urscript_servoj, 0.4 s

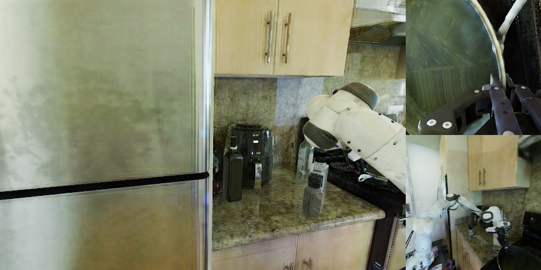R joints 26 55 -71 -108 32 135 -32, 483 -454 105, -19 -45 -87, 34 80 -49, 9. Camera -167 661 530, 91 -36 -22, -37 -93 0
servoj([0.4475, 0.9661, -1.2394, -1.8860, 0.5610, 2.3568, -0.5625])
rq_move(230)

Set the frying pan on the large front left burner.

servoj([0.4282, 1.0121, -1.2300, -1.8802, 0.5598, 2.3574, -0.5407])
rq_move(255)
